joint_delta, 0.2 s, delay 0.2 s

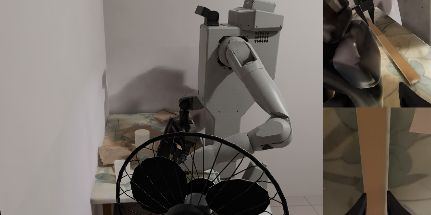R joints 29 -22 24 128 85 -32 92, 205 -122 22, -1 3 -100, 100 0 -1, 22. L joints -23 53 -9 -98 29 -44 82, 270 261 93, -23 -94 -24, -90 30 -32, 50. Camera 551 1733 893, -10 -93 -34, -99 11 0

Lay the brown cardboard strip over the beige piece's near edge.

R503498501502496500491478 L500494498495492503495499
